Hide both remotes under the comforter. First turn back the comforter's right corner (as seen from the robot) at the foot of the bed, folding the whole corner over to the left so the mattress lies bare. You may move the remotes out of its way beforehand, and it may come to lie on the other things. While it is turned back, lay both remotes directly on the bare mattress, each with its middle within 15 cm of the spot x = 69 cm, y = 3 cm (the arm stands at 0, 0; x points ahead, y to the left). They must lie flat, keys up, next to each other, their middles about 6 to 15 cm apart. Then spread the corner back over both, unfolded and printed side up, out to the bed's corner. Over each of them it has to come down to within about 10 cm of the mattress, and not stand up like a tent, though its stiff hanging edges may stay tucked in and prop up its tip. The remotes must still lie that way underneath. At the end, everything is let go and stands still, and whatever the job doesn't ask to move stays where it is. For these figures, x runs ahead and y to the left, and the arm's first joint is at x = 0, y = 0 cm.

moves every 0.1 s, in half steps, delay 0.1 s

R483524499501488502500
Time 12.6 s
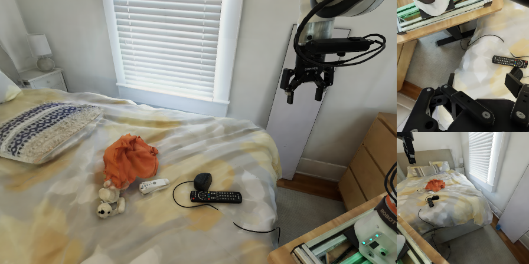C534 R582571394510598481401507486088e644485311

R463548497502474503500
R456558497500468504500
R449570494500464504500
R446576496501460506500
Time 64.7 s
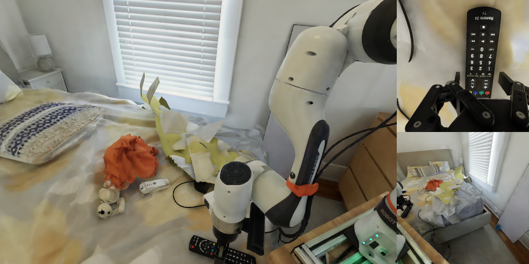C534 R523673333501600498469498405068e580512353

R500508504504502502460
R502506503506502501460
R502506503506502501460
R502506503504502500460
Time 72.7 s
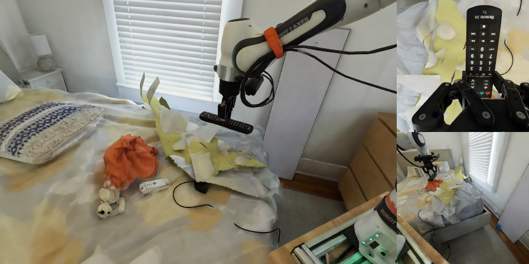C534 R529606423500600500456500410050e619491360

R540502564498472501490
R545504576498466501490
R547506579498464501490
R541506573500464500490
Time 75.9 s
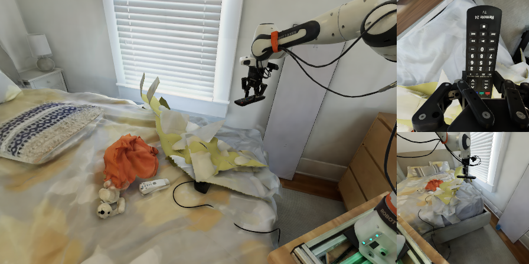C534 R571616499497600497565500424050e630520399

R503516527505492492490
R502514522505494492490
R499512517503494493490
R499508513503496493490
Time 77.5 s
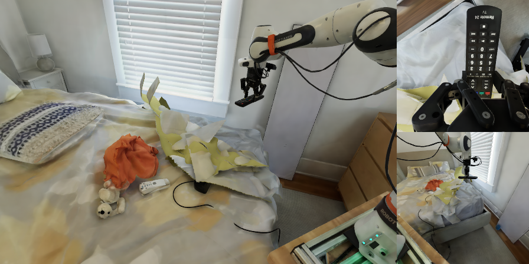C534 R572618503500600499569499428050e628524401

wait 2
R498526497500484500490
R494550494500468500490
R490572492500452500490
R487584487498444501490
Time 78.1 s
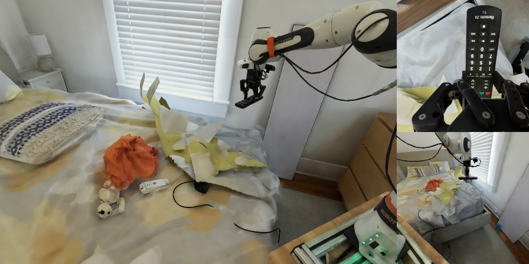C534 R571622504501600500574499433050e627525402

R486586485498440501490
R486582485497438502490
R487578487498438504490
R488574489498438504490
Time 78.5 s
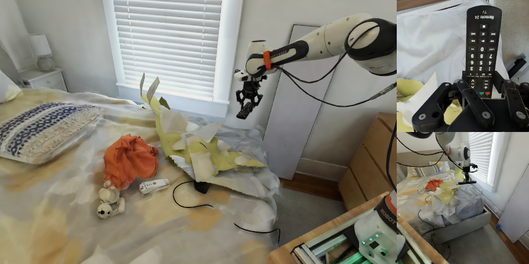C534 R569635502502600500590498456050e627531405

R489574490498438504490
R491574489498438504490
R490580492498452504490
R491586494499464503490
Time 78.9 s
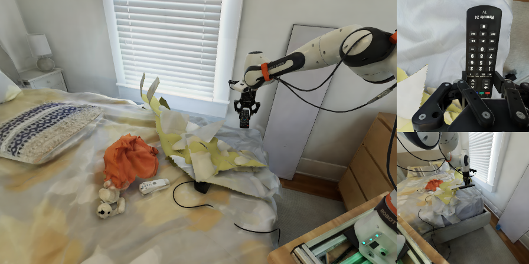C534 R568647501502600500599498483050e627537407

R492582498499474503490
R493584500499482503490
R493582504499488503490
R494576506499492503490
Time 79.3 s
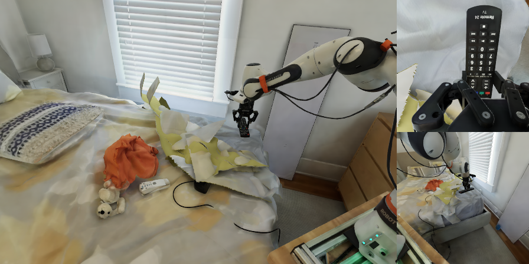C534 R568660500502600499600498494050e627545409

R495568508499494503490
R495550508
R496538509
R496530509e481524500
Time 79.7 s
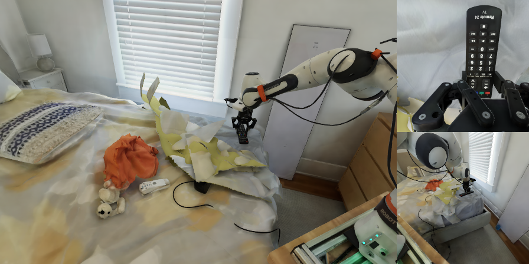C534 R568671499500600499600500495050e626552411

R496526509e481520500
R494524506
R491516501
R493514500
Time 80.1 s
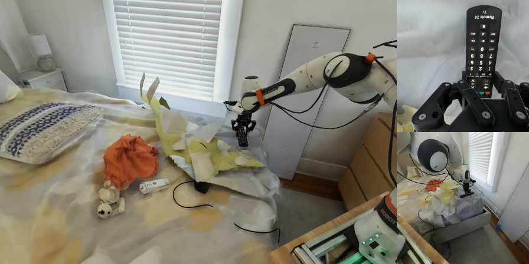C534 R568675500502600500600498496050e625555411

R493514500
R496516500
R494518499
R493514500
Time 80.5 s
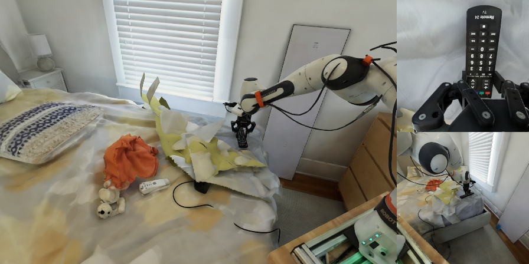C534 R568677501502600500600498496050e624557411

R494510499
R493508497
R495506496
R495506496
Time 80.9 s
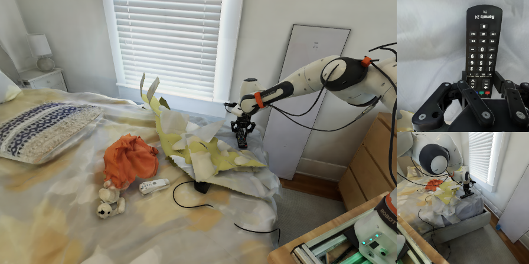C534 R568678501502600500600498496050e624558411

R495506496
R495506496
R494506494
R494506494
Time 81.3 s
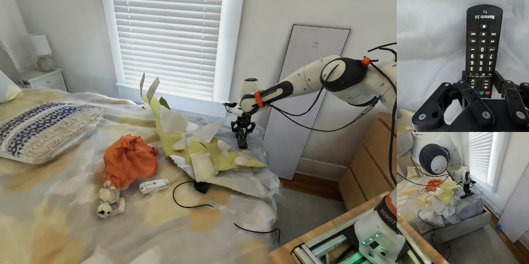C534 R568678501501600500600499497050e624558411

R495506496
R495506496
R497506495
R498506497
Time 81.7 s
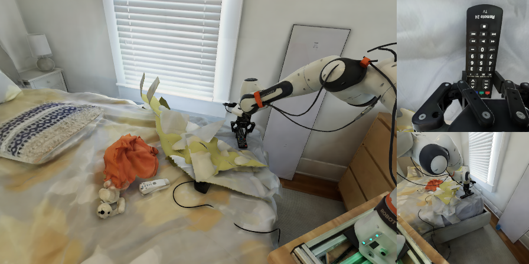C534 R567678501500600500600500497050e623558411

R498506497
R498506497
R498506497
R498506497
R498506497
R498506497
R498506497500500500519
R498506497500500500519
R498506497500500500519
R500500500500500500511
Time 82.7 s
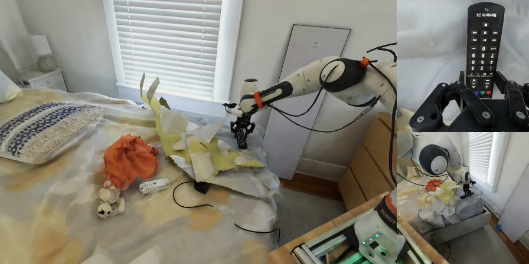C534 R567679500500600499600500498062e623558411

R504490507
R509484511
R507484507
R508488502
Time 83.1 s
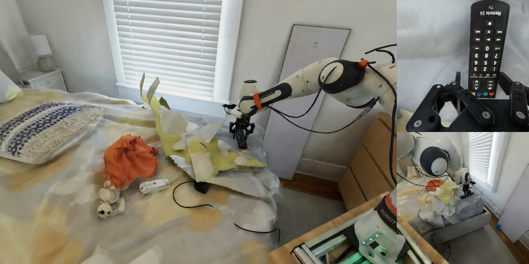C534 R566680500500600499600500497069e623559411

R507492496
R506494494
R506494494
R505496492
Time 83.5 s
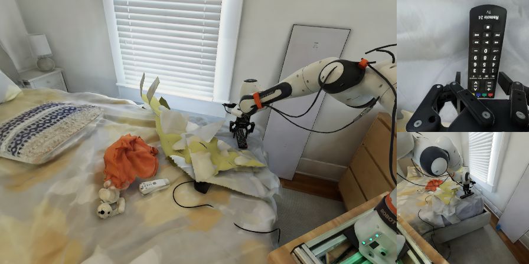C534 R566679501500600500600500497069e623559411

R506454491
R505412490
R506372487
R506350480
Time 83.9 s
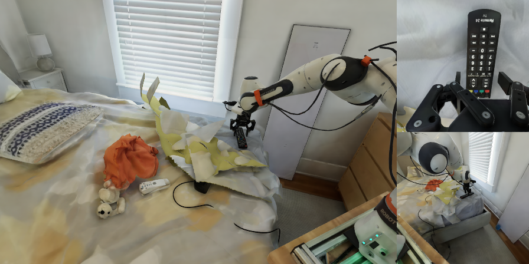C534 R567673502500600500600500498069e624555410

R507344470
R510350463
R508398464
R507446470
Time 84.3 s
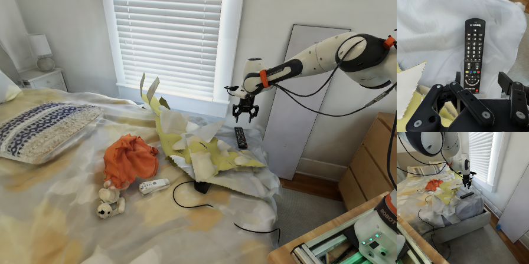C534 R568651502500600501600500498069e627540408

R502484477
R498506482
R494510487
R492504495
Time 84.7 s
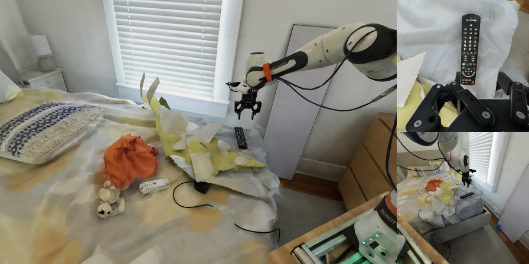C534 R569646498502600499600498499069e629534406

R492496503
R493494507
R494496506
R495498508
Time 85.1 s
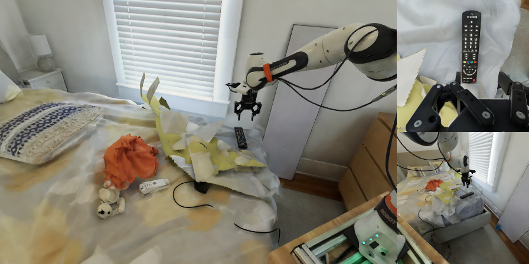C534 R568646497501600498600499498069e629534406

R497498507
R498500504
hold
hold
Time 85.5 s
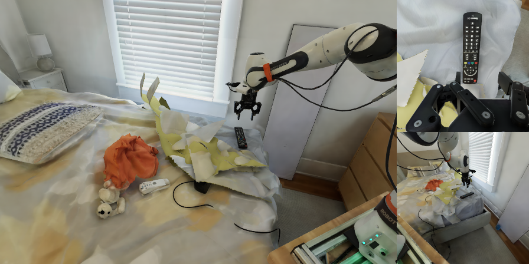C534 R568646498500600499600500497069e629534406

hold
R481488481502510499500
R462476462502518499500
R447466441502524499500
R460470447501518497500
R463466441500520496500
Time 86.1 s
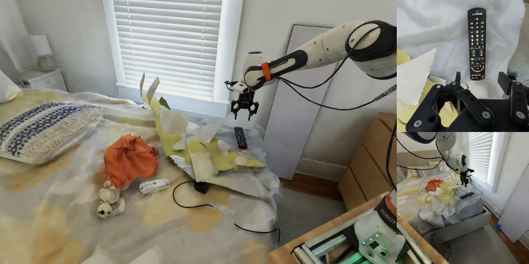C534 R562644494499600499599501489069e628532405

R464464438500522496500
R459462431501526497500
R472470444501520497500
R468470442501520497500
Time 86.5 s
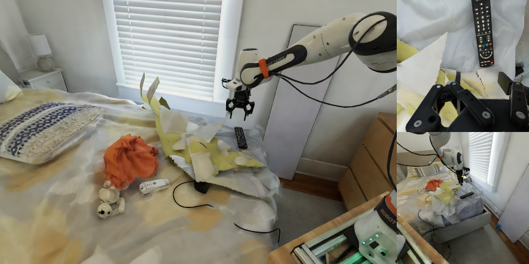C534 R554639487499600499597501477069e626526402

R465470440501524497500
R453468433501526497500
R466476446502520496500
R461476444502520496500
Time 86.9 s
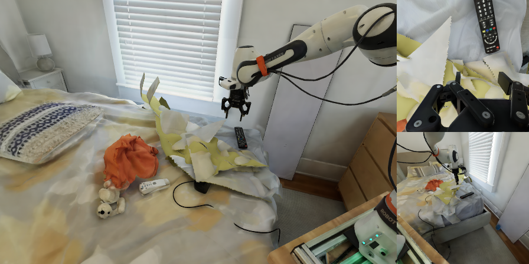C534 R547635479499600498594501465069e623522399

R457478442502522496500
R449480437501524497500
R462484451502518496500
R458486451502518496500
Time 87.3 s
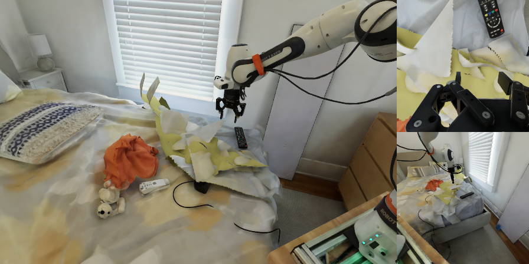C534 R539632471499600498589500455069e620519396

R454488449502520496500
R445490442503522498500
R461492456503516498500
R456494457502516496500
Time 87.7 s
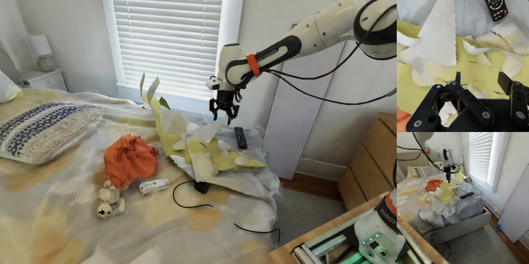C534 R530631463499600498584500446069e616517394

R454496456502518496500
R443500451502520496500
R459500464502514496500
R452500464503516498500
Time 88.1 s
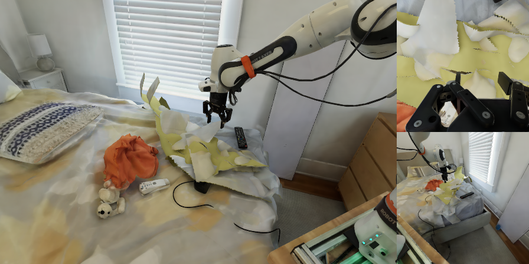C534 R522631455499600498579499439069e612517392

R447500465503518498500
R435500460503520498500
R449500471503514498500
R443504469503516498500
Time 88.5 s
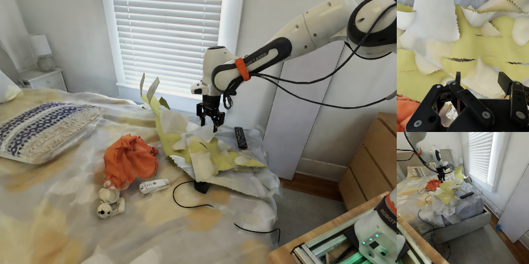C534 R514631448499600498573499432069e607517390

R439508467502518499500
R429512462501522497500
R444512474501516497500
R439516470501516497500
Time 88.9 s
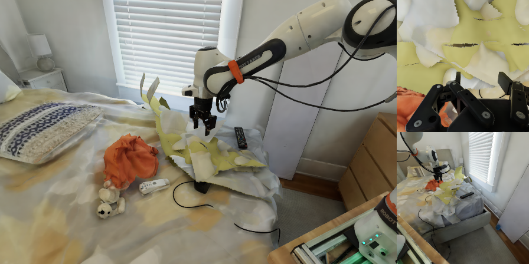C534 R505631441499600499567500425069e602518387

R438520465501518497500
R430522459500520496500
R447520472500514496500
R443522469500512496500
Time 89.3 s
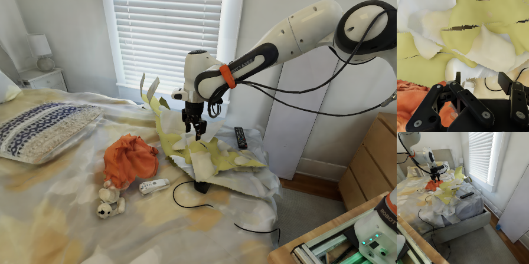C534 R496632434498600499560500420069e597520385

R442524468500510496500
R433528461501510494500
R449524471501508494500
R445530468501508494500
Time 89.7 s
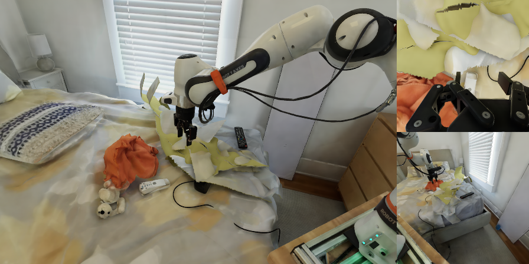C534 R487635428498600499555500417069e591524384

R444532467501508494500
R436536462501510494500
R451532474501508494500
R447534472501508494505
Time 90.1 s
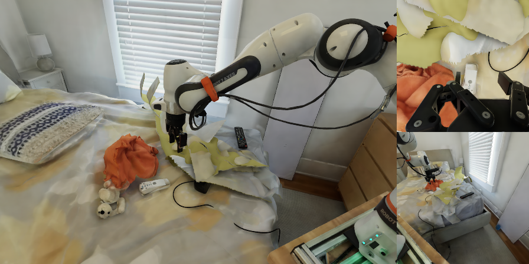C534 R479638420498600498551500414069e585529381

R443536469503508493505
R439538467503508493500
R450534472504506495500
R453532478504506495500
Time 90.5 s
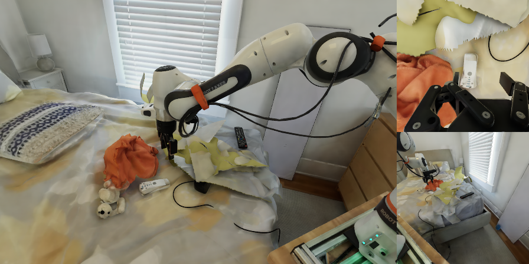C534 R471641414498600498548499412074e580535378

R463530486504506495500
R469526491503506493500
R472524494503506493500
R476522496504504495500
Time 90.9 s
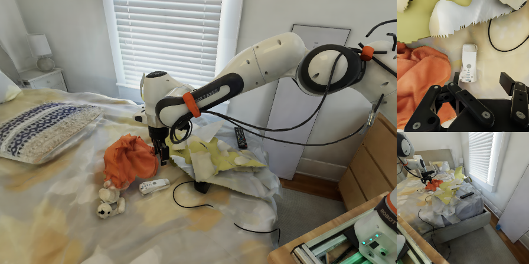C534 R465644409498600498546499411074e575540376

R479522497504504495500
R485520498504502495500
R487520499503502493500
R490518499503502493500
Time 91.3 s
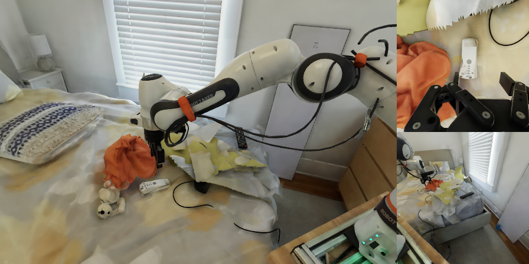C534 R461646407498600498544499410074e573544374

R490518499503502493500
R492516503504502495500
R496514505504502495500
R501514506504502495500
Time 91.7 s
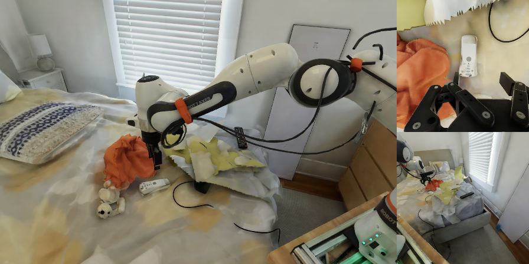C534 R459646406498600498543499410074e571546373

R504512507503502493500
R505512508503500493500
R505512508503500493500
R501510506
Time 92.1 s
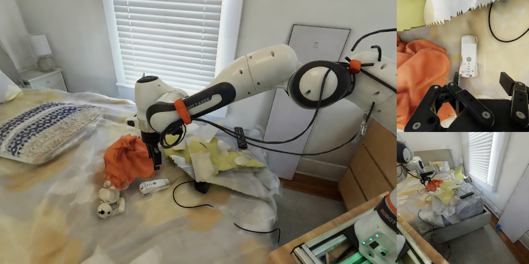C534 R459647406499600498543499410074e571547372

R500508504
R499504503
hold
R502498503
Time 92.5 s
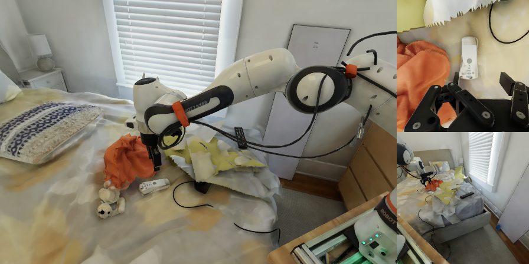C534 R459648406500600499542499409074e570550371

R502498503
R504498502
hold
hold
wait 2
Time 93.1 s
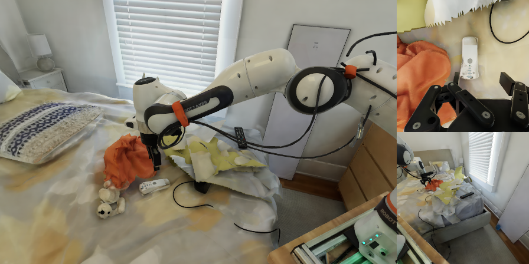C534 R459648407500600499542499409074e570550371

hold
hold
R500530500498498504500
R497560499496498509500
R493586500494498513500
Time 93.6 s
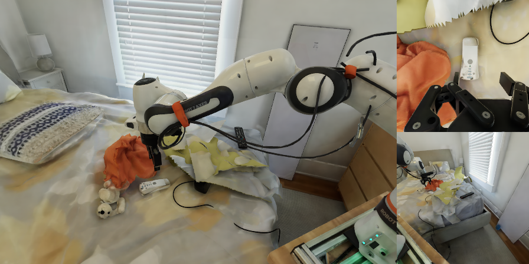C534 R460649407500600499543499410074e570551372

R491580501494500513500
R488584500492500514500
R483584499493500516500
R479584497493500516500
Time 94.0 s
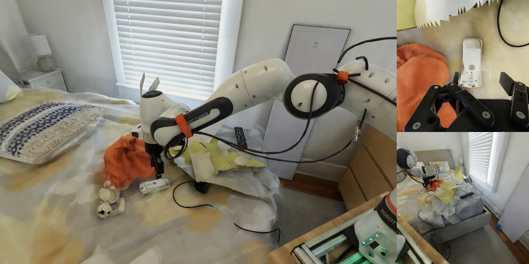C534 R460661407496600497543499410074e570555374

R481568496493500516500
R479560497496500512500
R477548498496500509500
R476540499496500509500
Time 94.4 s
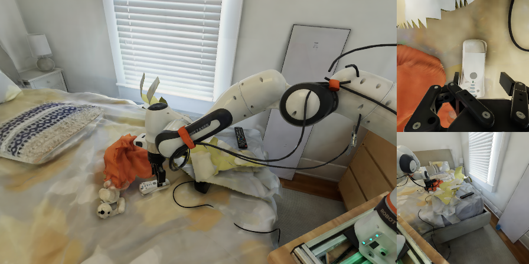C534 R460672407493600495544499410074e570561374

R474528500498502508500
R474526500498502508500
R474524500500502507500
R476524499500500507500
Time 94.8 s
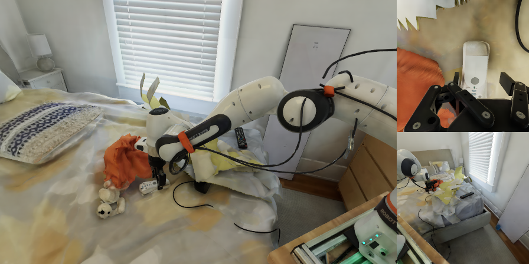C534 R460677407492600495544499410074e570566374

R477524498499500506500
R478524499499502506500
R478524499
R483522499
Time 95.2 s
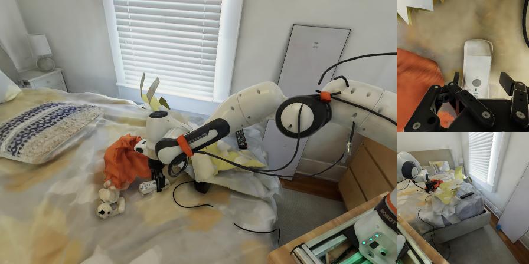C534 R459680407491599495544499410074e569569373

R485516498498502504460
R486510500498500504460
R487506499498500504460
R489502497498502504460
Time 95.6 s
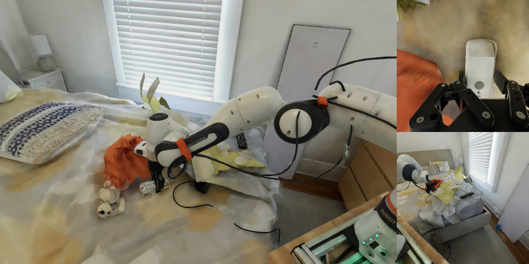C534 R458682407490599495544500410057e569572372

R490502495498502504460
R490502495498502504460
R490502495498502504460
R490502495
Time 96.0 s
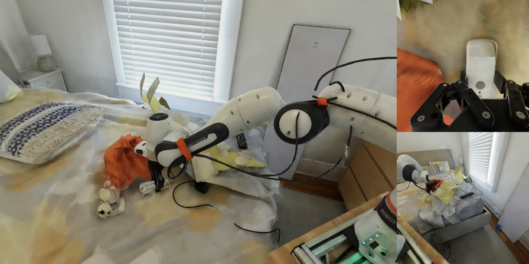C534 R458682407490599495544500410055e569573372

R492502495
R492502495
R495504496e496506490
R495504496
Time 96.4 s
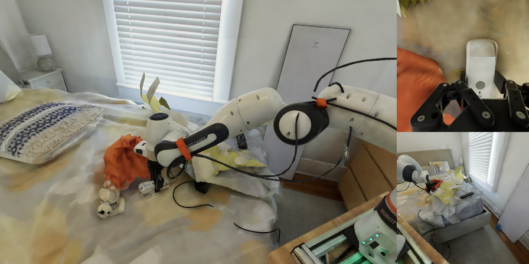C534 R457682407489599494543500410055e569573371

R498504497
R499504498
hold
hold
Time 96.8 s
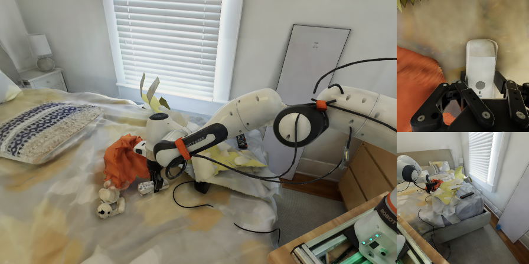C534 R456682406489599494543499410055e569574371

hold
hold
hold
R505464497
R510424496
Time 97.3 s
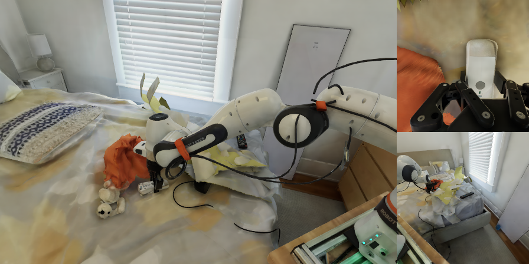C534 R456682406489599494543500410055e569573371

R522384498
R544350503
R570330513499502491490
R573368511498502489490
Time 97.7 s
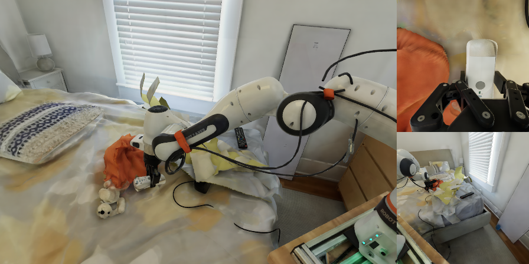C534 R453670406485599495545502411055e569563373

R588370509498504489490
R614386516498498489490
R637388527498494489490
R621414524498494489490
